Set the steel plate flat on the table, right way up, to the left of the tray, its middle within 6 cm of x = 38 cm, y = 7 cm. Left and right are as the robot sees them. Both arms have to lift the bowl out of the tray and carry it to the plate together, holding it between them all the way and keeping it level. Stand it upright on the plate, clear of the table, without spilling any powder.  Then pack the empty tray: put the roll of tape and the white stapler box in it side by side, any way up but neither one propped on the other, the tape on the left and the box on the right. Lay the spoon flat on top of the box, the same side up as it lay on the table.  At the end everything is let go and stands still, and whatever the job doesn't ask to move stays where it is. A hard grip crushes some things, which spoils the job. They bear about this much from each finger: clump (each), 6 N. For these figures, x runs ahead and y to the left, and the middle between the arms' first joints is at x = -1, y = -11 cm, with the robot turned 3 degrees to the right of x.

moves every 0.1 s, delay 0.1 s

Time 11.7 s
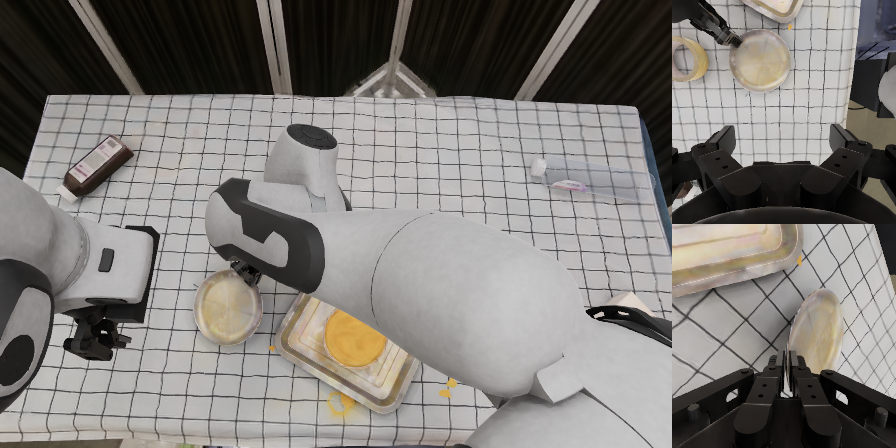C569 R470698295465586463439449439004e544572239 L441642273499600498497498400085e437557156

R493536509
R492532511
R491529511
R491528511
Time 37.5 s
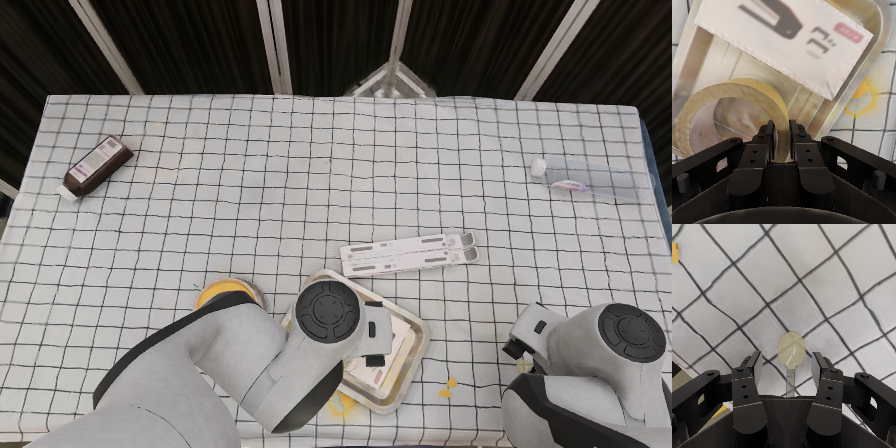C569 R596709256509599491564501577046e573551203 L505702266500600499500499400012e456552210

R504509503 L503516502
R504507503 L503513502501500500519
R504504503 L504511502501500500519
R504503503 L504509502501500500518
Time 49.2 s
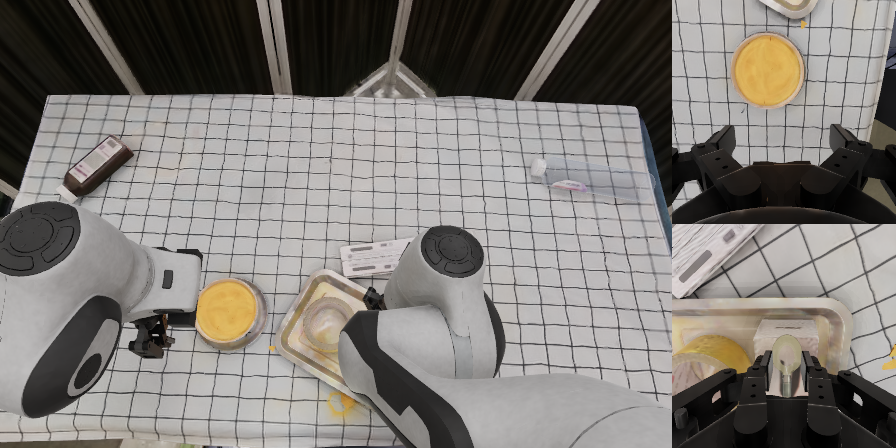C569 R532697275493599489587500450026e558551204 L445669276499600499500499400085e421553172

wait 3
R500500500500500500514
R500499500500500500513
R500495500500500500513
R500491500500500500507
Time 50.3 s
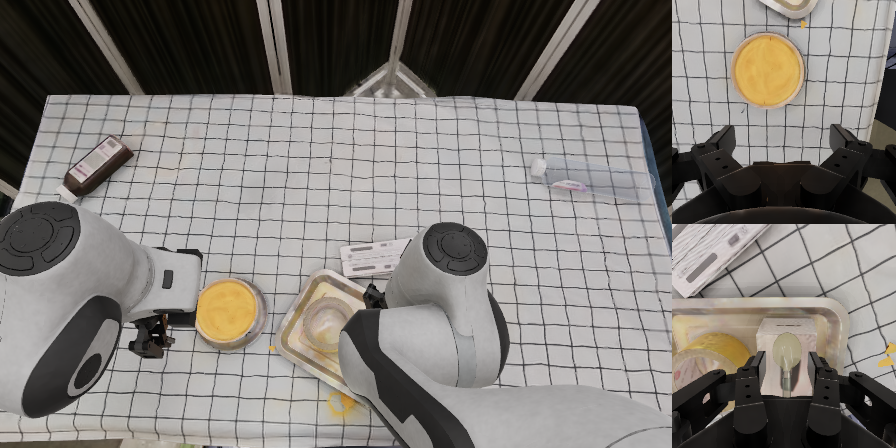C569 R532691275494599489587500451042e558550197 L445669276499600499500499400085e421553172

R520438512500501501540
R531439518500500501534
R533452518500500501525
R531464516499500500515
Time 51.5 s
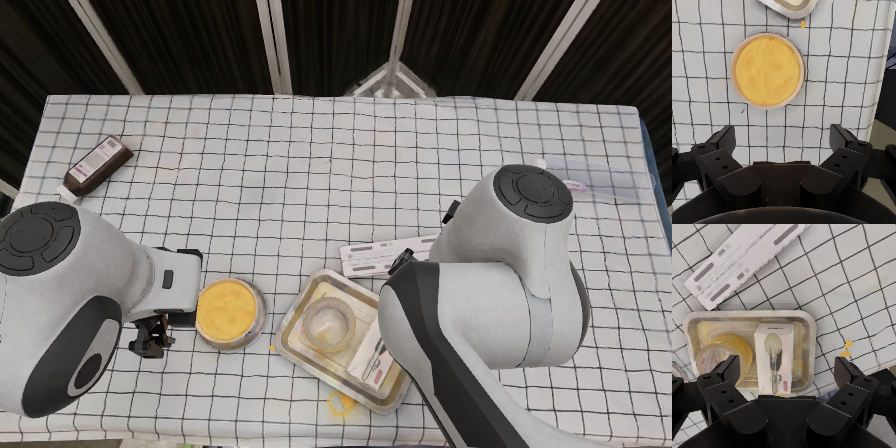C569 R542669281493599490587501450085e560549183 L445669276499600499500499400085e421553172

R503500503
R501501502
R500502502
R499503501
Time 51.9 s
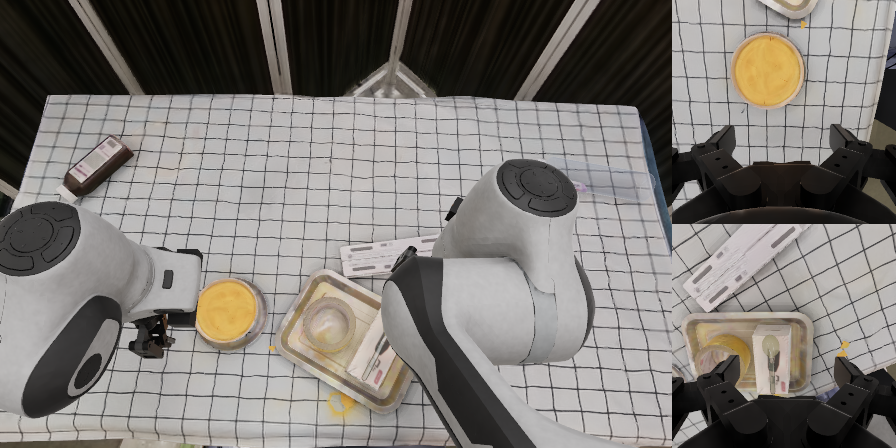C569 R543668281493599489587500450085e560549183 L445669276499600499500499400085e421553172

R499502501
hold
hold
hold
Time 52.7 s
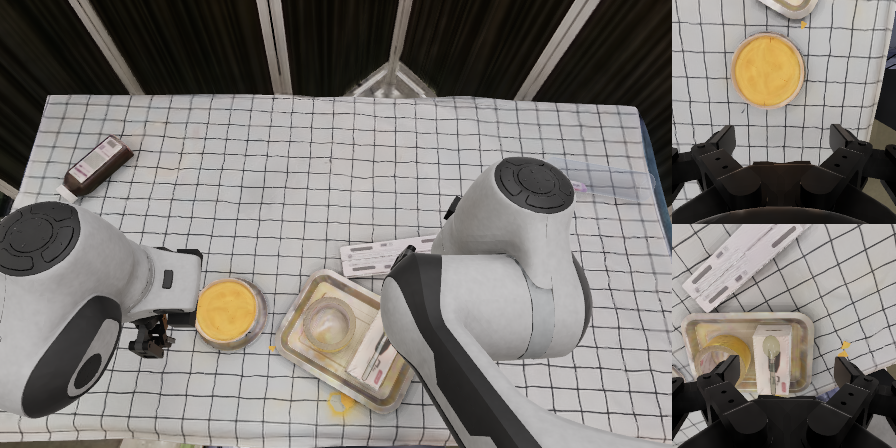C569 R543669282493599489587500450085e560549185 L445669276499600500500500400085e421553172

hold
hold
hold
hold
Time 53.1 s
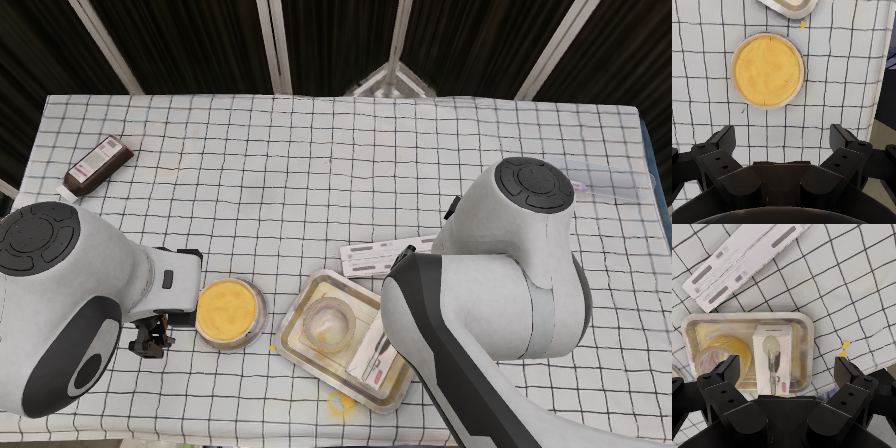C569 R543669282493599489586500450085e560549185 L445669276499600500500500400085e421553172

hold
hold
hold
hold
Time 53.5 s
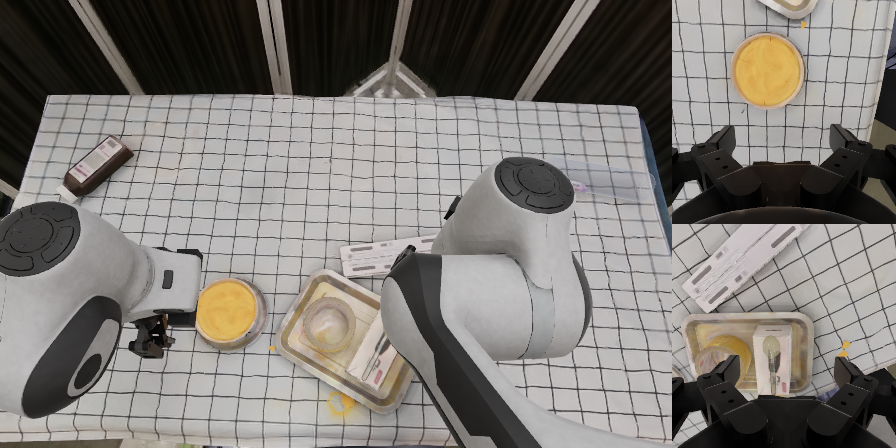C569 R543669282493599489586500450085e560549185 L445669276499600500500500400085e421553172

done
